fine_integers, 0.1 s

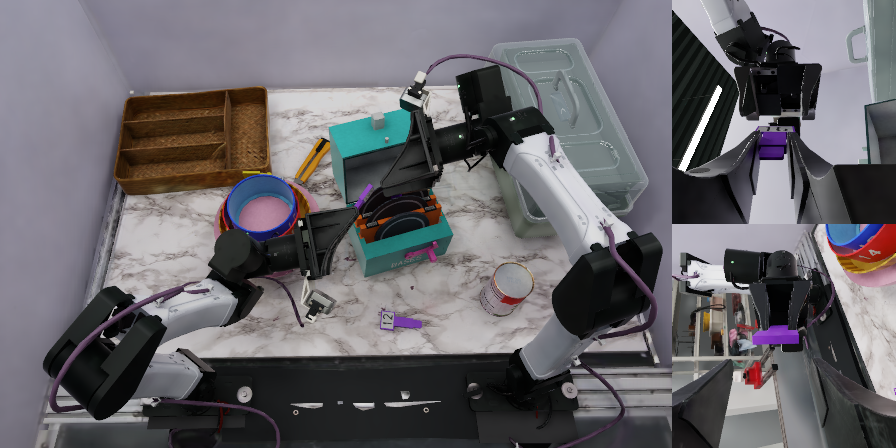R 272 -45 318, -13 97 -21, 37 -15 -92, 62. L 223 16 282, 8 -97 21, 40 -16 -90, 20. Camera -156 38 956, 48 0 -88, -1 -100 -1
27166,-4522,31793,-17346,-4335,-1580,6152,22289,1596,28194,2796,17523,-21289,1955

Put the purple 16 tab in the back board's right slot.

27679,-2437,31379,-17316,-4217,-1951,6254,22290,1595,28200,2797,17522,-21289,0
